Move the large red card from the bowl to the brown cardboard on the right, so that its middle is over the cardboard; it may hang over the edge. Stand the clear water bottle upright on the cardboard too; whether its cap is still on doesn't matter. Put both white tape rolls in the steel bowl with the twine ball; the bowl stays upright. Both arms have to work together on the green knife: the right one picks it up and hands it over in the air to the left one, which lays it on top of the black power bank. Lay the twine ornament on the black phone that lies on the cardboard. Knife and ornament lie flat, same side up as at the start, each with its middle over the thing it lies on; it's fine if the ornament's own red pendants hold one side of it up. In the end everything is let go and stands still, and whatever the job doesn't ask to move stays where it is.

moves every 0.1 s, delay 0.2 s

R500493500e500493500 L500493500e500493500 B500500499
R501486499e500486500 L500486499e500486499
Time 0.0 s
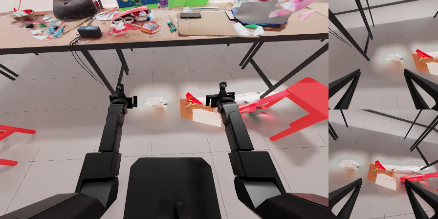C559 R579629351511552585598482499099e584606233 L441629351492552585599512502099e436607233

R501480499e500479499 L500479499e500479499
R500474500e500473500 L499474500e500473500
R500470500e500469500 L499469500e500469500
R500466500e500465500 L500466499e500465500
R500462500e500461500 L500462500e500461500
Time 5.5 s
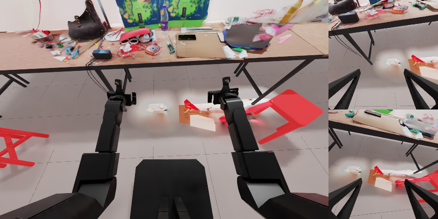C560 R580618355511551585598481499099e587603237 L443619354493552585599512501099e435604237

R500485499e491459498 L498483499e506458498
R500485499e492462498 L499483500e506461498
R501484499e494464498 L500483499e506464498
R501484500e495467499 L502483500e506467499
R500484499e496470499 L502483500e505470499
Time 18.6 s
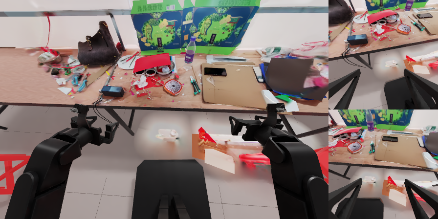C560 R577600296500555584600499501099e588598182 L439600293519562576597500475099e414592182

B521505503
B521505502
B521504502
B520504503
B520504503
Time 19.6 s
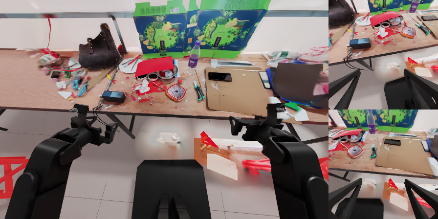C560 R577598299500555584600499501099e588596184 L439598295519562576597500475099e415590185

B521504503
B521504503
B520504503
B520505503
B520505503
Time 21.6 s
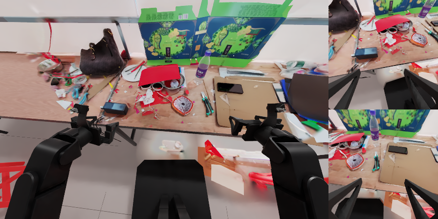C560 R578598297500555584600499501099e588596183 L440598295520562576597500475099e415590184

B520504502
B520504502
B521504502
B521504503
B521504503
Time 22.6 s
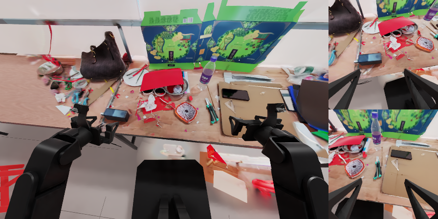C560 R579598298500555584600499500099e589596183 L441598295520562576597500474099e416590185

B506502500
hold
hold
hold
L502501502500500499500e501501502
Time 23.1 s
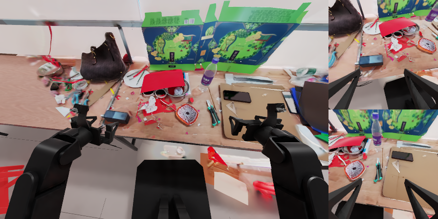C560 R579597296500555584600499500099e589595182 L441598294520562576597500474099e416590184

L508506506498499497500e504505508
L517514512496499495500e507512516
L530520519495501493500e511519527
L541526523494502491500e517523535
L553528527493503491500e521525542
L564528529491505492500e523526551
L576524529491507492500e525524558
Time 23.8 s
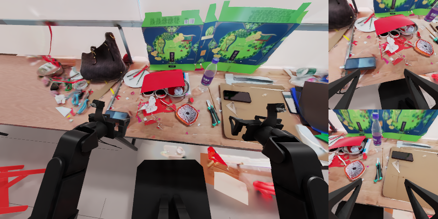C560 R579597296500555584600499500099e589595182 L452606301525565571596491475099e419596195

L583520528492509495500e528520562
L588515523493511498500e529515565
L589509520494512500500e531510567
L587504515496513503500e532504566
L581501511498513506500e532499564
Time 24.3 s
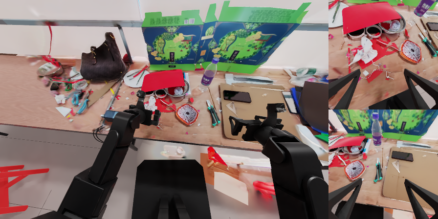C560 R579597296500555584600499500099e589595182 L488616314536573558592482466099e430606223

L574498506500513508500e531494559
L564496504502511509500e529491553
L553496502503509508500e526489546
L543496501503508507500e522489537
L530497500503506506500e517490527
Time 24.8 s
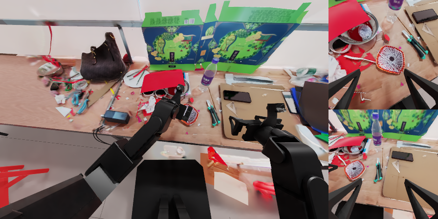C560 R579597296500555584600499500099e589595182 L521616319536578551586493450099e443605251

L520497500502503504500e512493517
L511497499e507496508
L507497500
L506496500
L506496500
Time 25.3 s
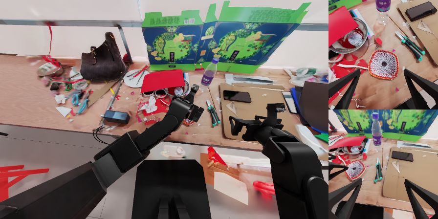C560 R579597296500555584600499500099e589595182 L530616319533579551583501445099e448602261

L506496500
L506496500
L505497500
L502498500
hold
hold
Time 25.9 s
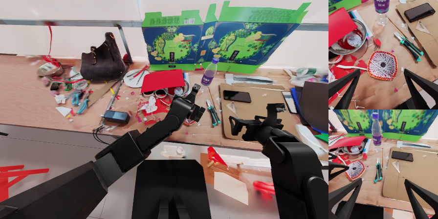C560 R579597296500555584600499500099e589595181 L531615319534579551583501444099e450602262

hold
R495502493503496496500 L507505510498501501500
R490506487506493492500 L514511520496501502500
R485516475505490486495 L522519533493499504489
R479518473507487484495 L525525539491499506489
R477522470506487484493 L522531538491499507490e531477534
R479525470506487484500 L516535533492498507500e527477531
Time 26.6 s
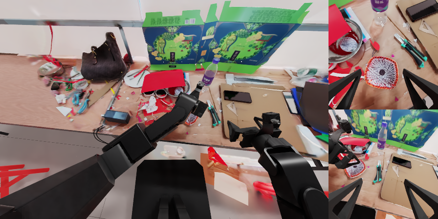C560 R575597292498542591598482511096e589589173 L539620327532583546582500443091e456599269

R477525470506487485494 L505538520493499507500
R478526470506488484500 L501539507493499505500
R478525471506488485494 L498531501495499503500
R478526471506488485500 L498526498496499502500
R477527473507488484494 L496514492
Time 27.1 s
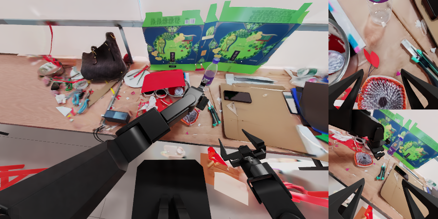C560 R564604279486527595581447527086e587578159 L545634339525589538582501443085e467591279

R475529474506489485500 L494507484e490502498
R472531477507490484493 L491503476e482505494
R471531480508490483500 L484503472
R468536485507491484494 L480505471
R466537489508491483500 L482506468
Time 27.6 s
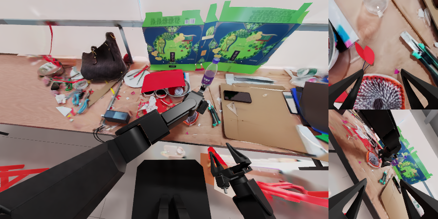C560 R552612268471513595552419527075e583575155 L545637334524590537583501444085e466592279

R463538498510493484494 L483506466
R462540502510494485500 L482507467
R461542504509494485494 L482507466
R461541504509494484500 L481507467
R468536503507495487495 L481508466e477507484
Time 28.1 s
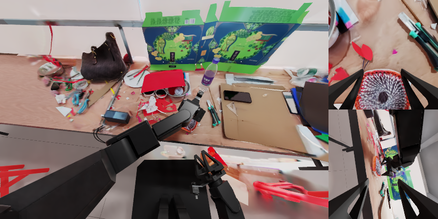C560 R535625266461503592518402511066e573584160 L539636322525589538583501444085e457597271

R473532502505496491500e493519524 L480509466e478506484
R486520500502498495500e503510515 L480509465497501502500
R492512498 L480509464497500502500
R500504497 L483509468497501501500
R499504497 L484510472497501501500
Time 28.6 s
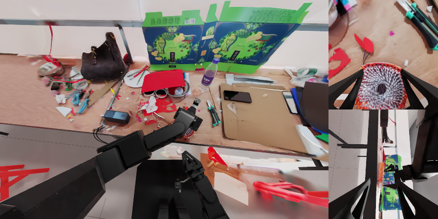C560 R523637268455498589501400498060e568593170 L533636310525589538583501444085e450600265

R499503498 L487509481
R499503498e507499502 L490509487497500502500
Re507499502 L492509491497500502500
L492509491
L492509491
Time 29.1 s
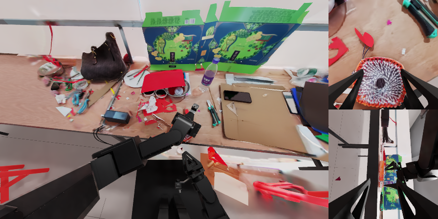C560 R523638268455499589501400499060e569594170 L530636304526589538583500444085e446602261

L492509491
L492509492
L493509493
L493509494
L493509494
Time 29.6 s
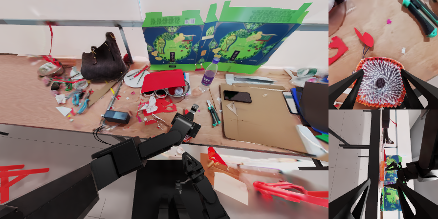C560 R523638267454499589500400499060e570593170 L530636304526589538582500443085e446602261

L493509494
L493509494
L493509494
L493509494
L493509494
L493509494
L493509494
L493509494
L493509494
L498501503497500503500
L502493511495500504500
L506494517495499504500
L506498521497498503500
L507499519498498502500
L505499516e507490518
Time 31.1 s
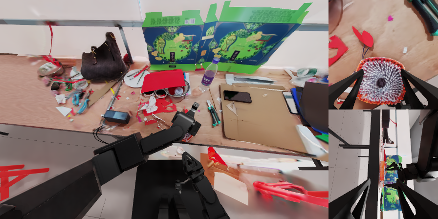C560 R523638267454499589500400499060e570594171 L530636305521593531582501443085e448600265

L503499514499499501500e505489518
L503499513499500502500
L504499511498500502500
L504500512
L503500511
